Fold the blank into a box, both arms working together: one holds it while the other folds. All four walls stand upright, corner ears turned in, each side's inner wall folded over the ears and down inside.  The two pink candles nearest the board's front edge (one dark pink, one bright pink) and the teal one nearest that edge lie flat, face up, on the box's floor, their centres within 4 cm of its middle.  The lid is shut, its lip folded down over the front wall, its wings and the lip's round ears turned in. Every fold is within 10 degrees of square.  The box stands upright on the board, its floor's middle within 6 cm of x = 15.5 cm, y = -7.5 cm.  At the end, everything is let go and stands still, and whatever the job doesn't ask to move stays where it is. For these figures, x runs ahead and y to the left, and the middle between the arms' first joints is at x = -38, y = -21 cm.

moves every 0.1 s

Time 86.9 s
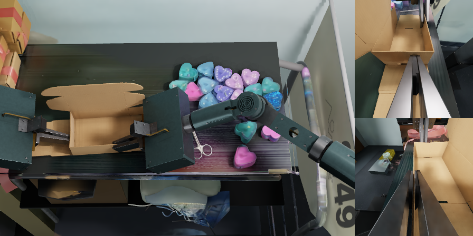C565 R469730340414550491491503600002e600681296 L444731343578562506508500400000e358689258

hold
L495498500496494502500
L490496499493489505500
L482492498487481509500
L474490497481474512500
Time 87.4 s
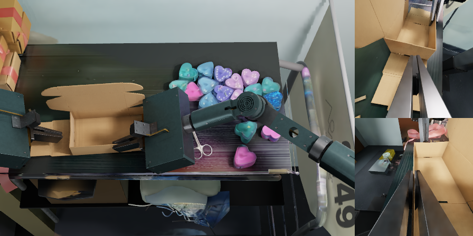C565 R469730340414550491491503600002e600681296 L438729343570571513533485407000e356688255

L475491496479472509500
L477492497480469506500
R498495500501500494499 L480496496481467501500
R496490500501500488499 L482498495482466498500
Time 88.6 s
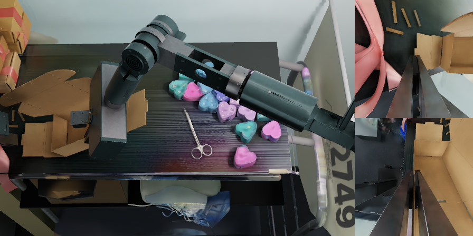C565 R459717338460591495492502600002e569647310 L417730342549585521586449508000e360693248

R516516502498500521500 Le505503499
R520522502497500529499 Le506504499
R523528502497501532499
R520529501497501532499e546572452
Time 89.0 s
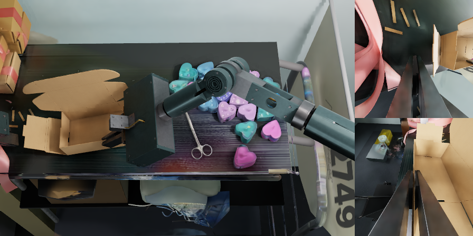C565 R466725339425566491490502599002e593669306 L417730342549585521585449508000e362694248

R517525501497501522499e521552458 L510503500
R509519500497502515499 L520506501
R503508500499501507499 L530506500501500499500
R501503499 L535504500502499500500
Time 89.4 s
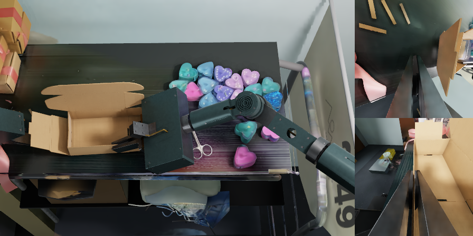C565 R469730339414550490490503599002e598683294 L425731343548585523586449508000e366696249

L534502498502499500500
L531500497503499499500e524512495
L526499498502499497500e523511495
L524497499501499496500
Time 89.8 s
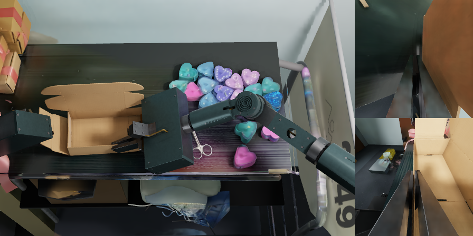C565 R469730339414550490490503599002e598683294 L437731343550583526584447507000e374700248

L518496501500499497500
L516495500500500497500
L511496501
L508498501
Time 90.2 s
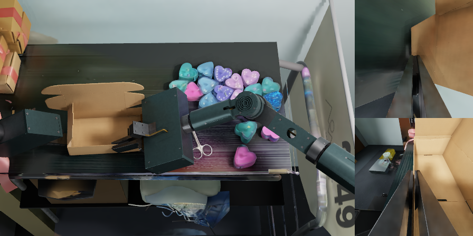C565 R469730339414550490491503600002e598683294 L442730343552581527583445508000e377701248

L504499500
L502499500
L499494499500500498500
L495490499500500497500
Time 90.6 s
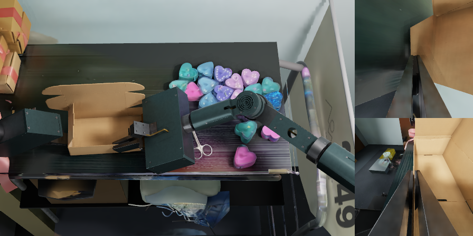C565 R469730339414550490490503599002e598683294 L443729343553580526582443508000e377701248

L494482500500500495500
L494476500500500494500
L501478501501500494500e507502501
L508483502501500495500e512504501
